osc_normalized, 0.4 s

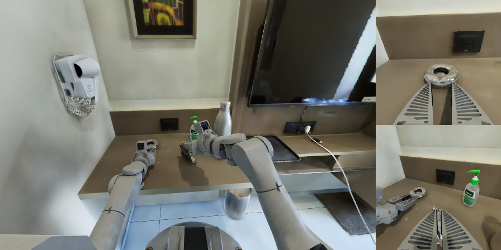R 378 35 131, 77 44 -47, 49 -87 0, 8. L 472 257 16, 93 8 -35, 9 -100 -1, 45. Base. Camera -241 26 555, 89 1 -46, 0 -100 0

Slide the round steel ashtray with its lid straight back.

[0.000, 0.000, 0.002, 0.000, 0.000, 0.000, 1.00, 0.097, 0.005, 0.023, -0.002, -0.010, -0.001, 0.25, 0.000, 0.000, 0.000]
